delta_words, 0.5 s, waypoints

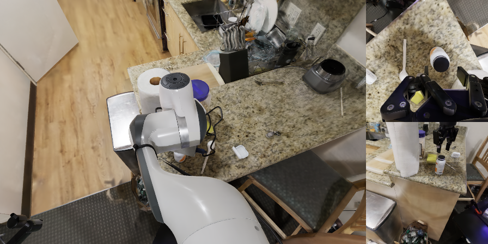R -14 663 313, 0 100 -1, -97 0 26, 60. Camera 804, 0 85 53, 100 0 0

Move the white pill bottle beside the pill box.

R left 2 down 29 near 1 tipaway 0 close 1
